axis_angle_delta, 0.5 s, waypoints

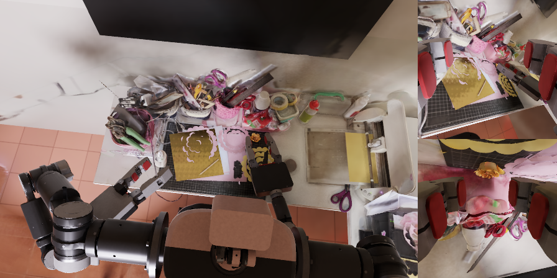R 472 -120 41, 91 26 -31, -28 96 0, 69. L 258 252 230, 79 -56 -24, -36 -75 55, 106. Camera 6 58 1296, 33 2 -94, 11 -99 1

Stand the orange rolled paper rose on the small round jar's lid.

right position: 1.5 0.6 -1.7; gripper: 5.1
left position: 0.1 0.2 0.1; rotation: 0.21 -0.82 0.53 0.3
